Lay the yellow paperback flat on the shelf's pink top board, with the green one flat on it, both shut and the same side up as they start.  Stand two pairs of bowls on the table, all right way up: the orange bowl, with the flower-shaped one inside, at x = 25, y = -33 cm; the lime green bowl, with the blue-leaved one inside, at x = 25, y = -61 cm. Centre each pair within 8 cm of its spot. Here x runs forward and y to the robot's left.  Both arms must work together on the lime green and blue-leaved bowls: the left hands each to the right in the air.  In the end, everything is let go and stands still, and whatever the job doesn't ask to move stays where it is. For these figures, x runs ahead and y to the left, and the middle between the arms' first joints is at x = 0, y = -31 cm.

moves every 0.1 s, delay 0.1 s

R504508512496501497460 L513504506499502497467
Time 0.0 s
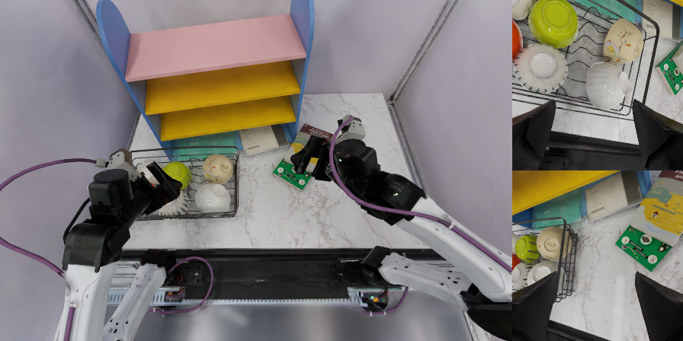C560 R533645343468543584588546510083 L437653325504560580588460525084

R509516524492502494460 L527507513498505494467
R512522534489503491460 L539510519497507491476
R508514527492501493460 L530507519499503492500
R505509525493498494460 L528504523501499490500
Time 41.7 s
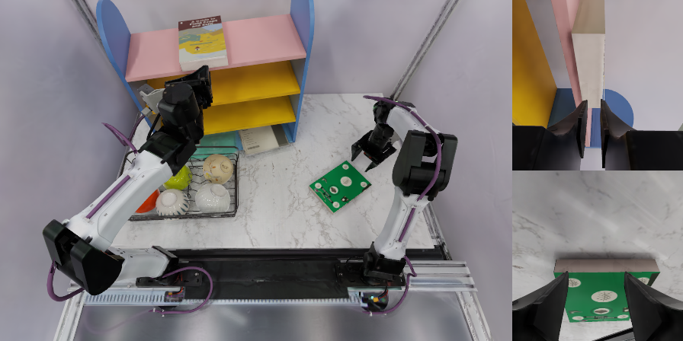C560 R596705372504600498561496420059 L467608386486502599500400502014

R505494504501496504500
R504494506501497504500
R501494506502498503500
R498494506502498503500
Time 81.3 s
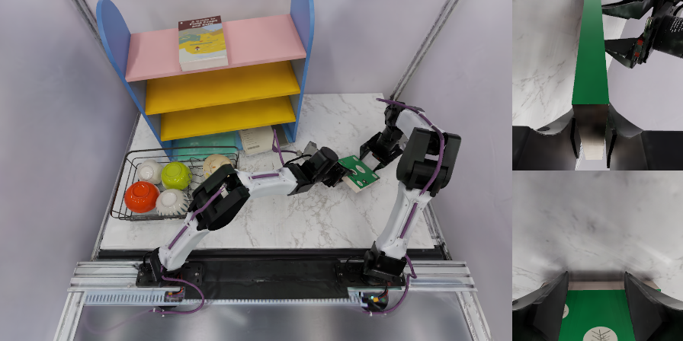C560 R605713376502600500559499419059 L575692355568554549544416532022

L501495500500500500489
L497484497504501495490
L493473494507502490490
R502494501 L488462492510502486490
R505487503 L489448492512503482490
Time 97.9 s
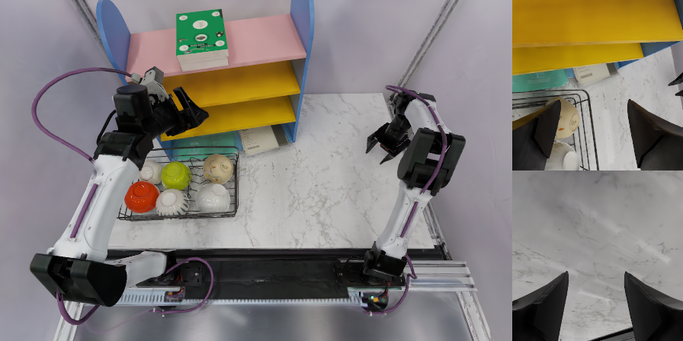C560 R609703378502600500559499419059 L457635372537543582587452486073

L491527489493524523500
L490527488493524523500
L489527489493524522500
L488526489492524522500
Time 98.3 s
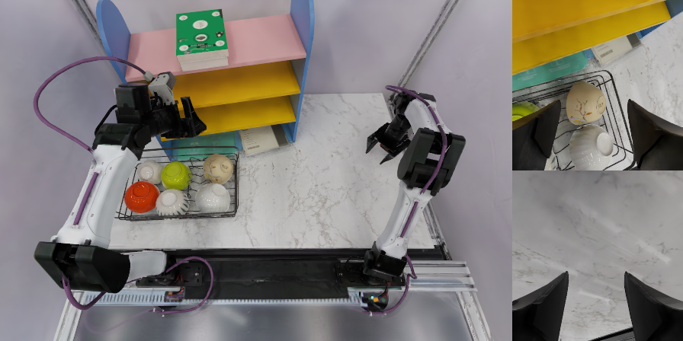C560 R609703378502600500559499419059 L454643370541556572591470472073

L488526488492524521500
L487526488492525520500
L486527487492525520500
L486526488492525519500
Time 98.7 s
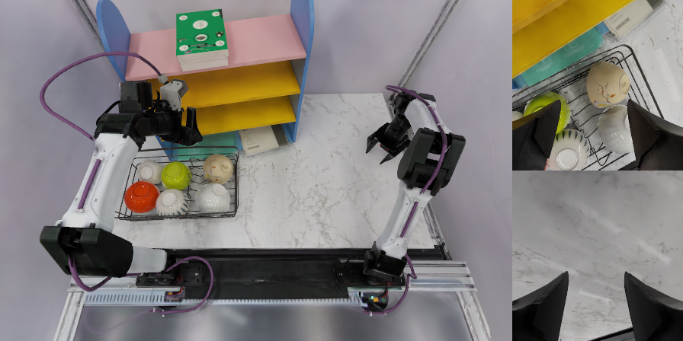C560 R609703378502600500559499419059 L449651368541570558588488453073

L485525488492525519500
L484525489492525519500
L482524490492525518500
L480524490492525519500
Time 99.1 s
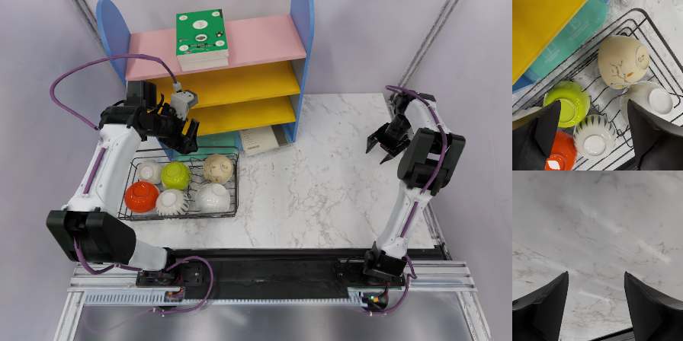C560 R609703378502600500559499419059 L446658366539580545576500435073

L479524490492525518500
L478524490491525518500
L478523491491525518500
L477523492491526518500
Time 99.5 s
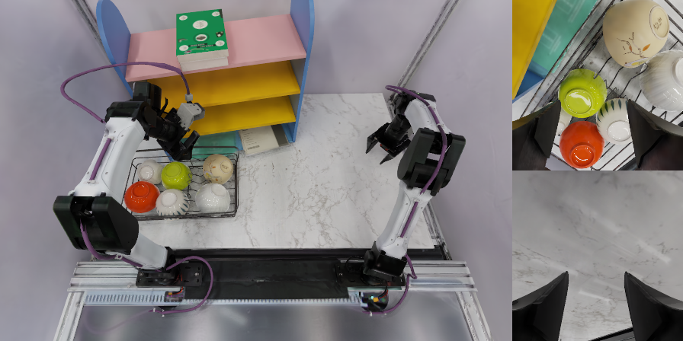C560 R609703378502600500559499419059 L441665365533589533560508420073

L477523491491526518500
L476522491490526518500
L475521491490525517500
L475521492489525517500
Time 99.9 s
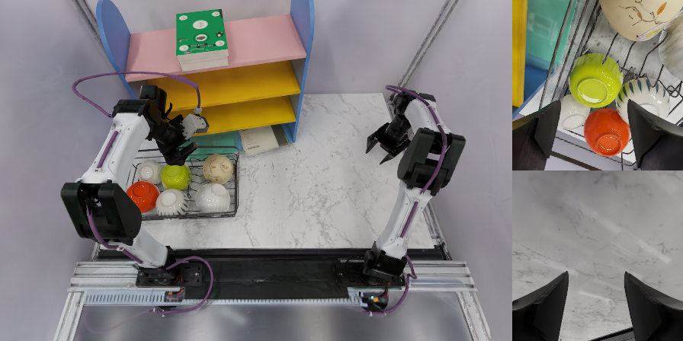C560 R609703378502600500559499419059 L436671365525594523541512409073

L481514492491518512500
L482513492490517512500
L484511492490515511500
L484512492490515511500
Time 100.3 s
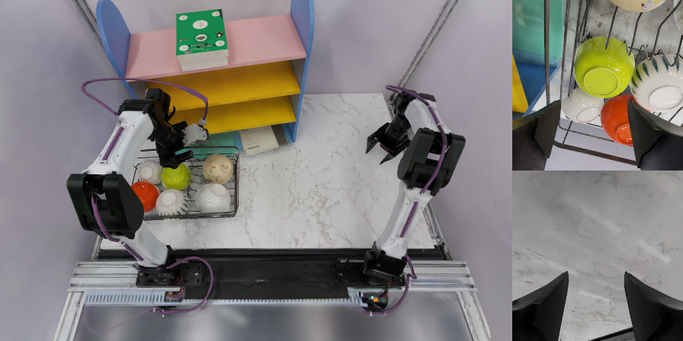C560 R609703378502600500559499419059 L430676365514598515521512403073

L488510492490512508500
L489508491491510507500
L490507491491509507500
L490508491491509507500
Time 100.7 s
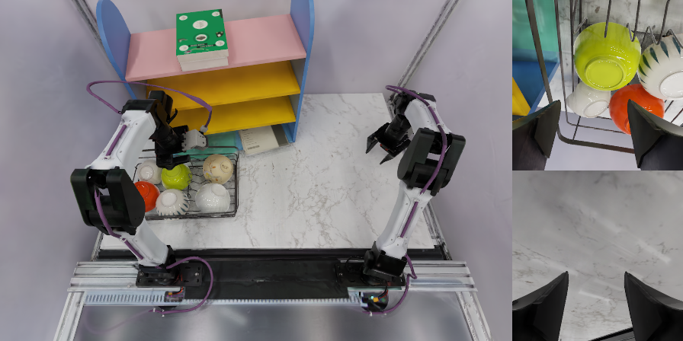C560 R609703378502600500559499419059 L427678365508599512512511401073

L490510490490510507500
L491511490489510508500
L493510489489508506500
L496509488490506504500
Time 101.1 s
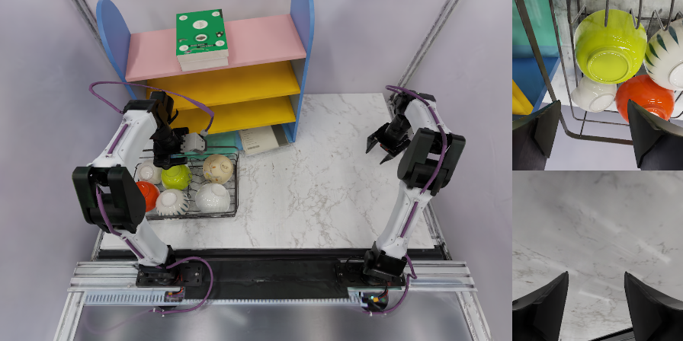C560 R609703378502600500559499419059 L424679366501600509504509401073

L498507488491504502500
L499505487491504501500
L500505487491503500500
L501505487491503500500
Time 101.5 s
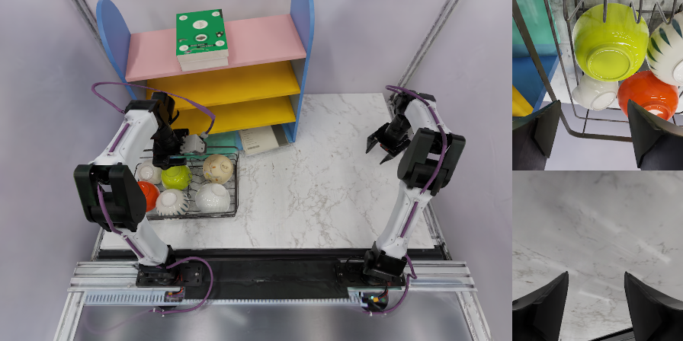C560 R609703378502600500559499419059 L424680366500600509502509400073

L501504489493502500500
L501502492495501500500
L501499496
L501498499
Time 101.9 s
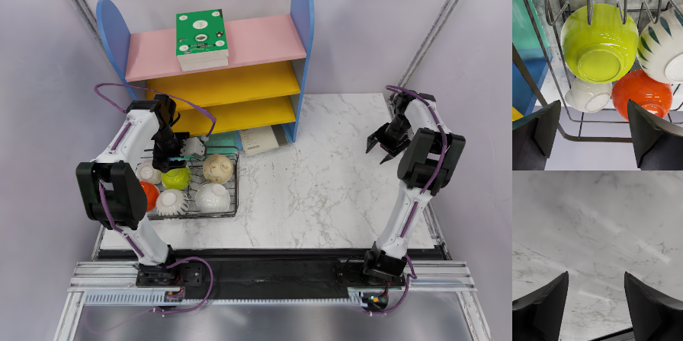C560 R609703378502600500559499419059 L424681363499600502500502400073

hold
hold
hold
hold
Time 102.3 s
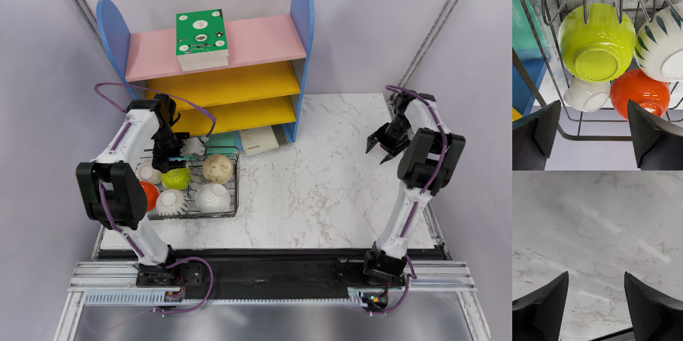C560 R609703378502600500559499419059 L424681363499600502500502400073

hold
L501513500
L501522499501500499500
L501528498
L501528499502500498500
L502523503504500498500
L502520504505500498500
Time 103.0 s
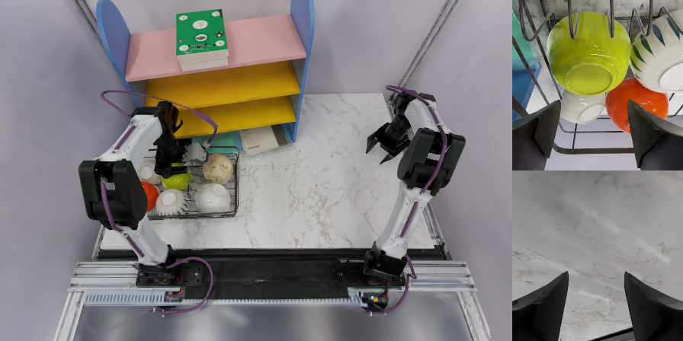C560 R609703378502600500559499419059 L424689361499600499500499400073

L502517503504500498500
L502514503504500498500
L502509503504500498500
L501509502503500498500
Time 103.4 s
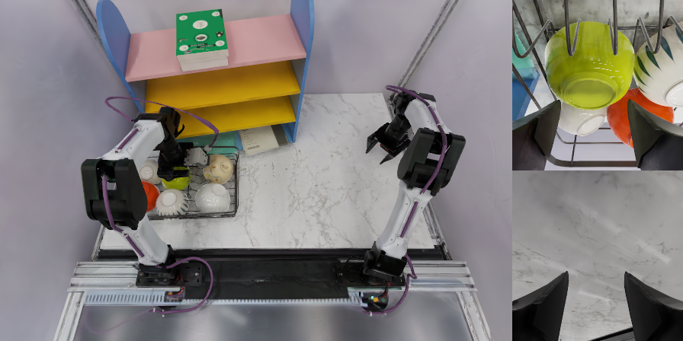C560 R609703378502600500559499419059 L424693361500600501500501400073

L501510502503500498500
L501511501502500498500
L501511500
L501508500
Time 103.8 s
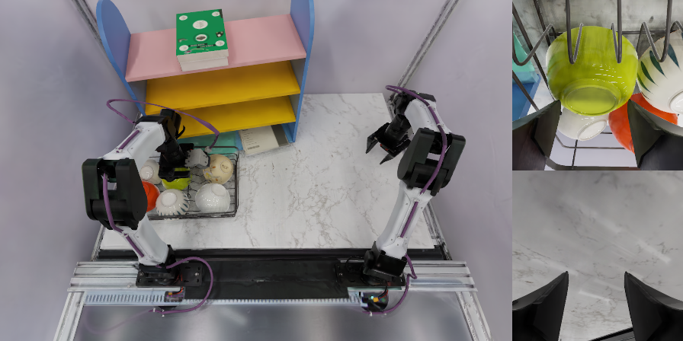C560 R609703378502600500559499419059 L424695362500600502500502400073

L501507500
L501506499
L501507498
L500505498
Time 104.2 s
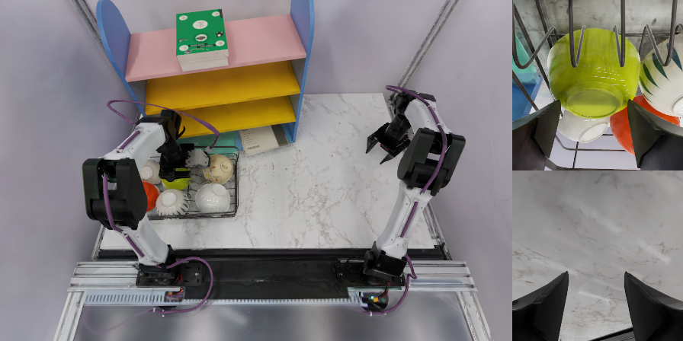C560 R609703378502600500559499419059 L424695362500600503500503400073

L500502500
L500502499
L501502499
L501502499
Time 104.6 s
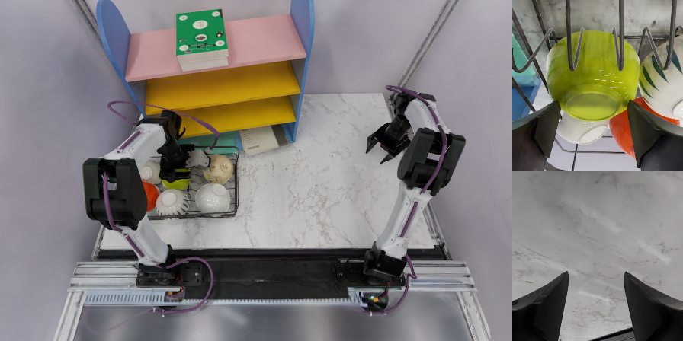C560 R609703378502600500559499419059 L424696362501600503500503400073

L501502499
L501502499
L501502499
L501502499
L501502499
L501502499
L501502499500500499468
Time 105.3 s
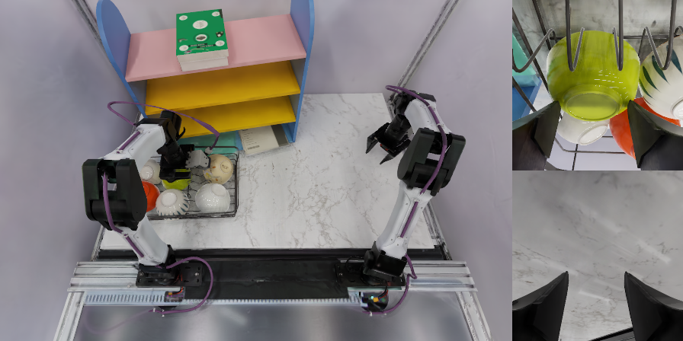C560 R609703378502600500559499419059 L424696362501600503500503400073

L501502499500500499468
L501502499500500499474
L501505500499500499482
L501505500499499499482
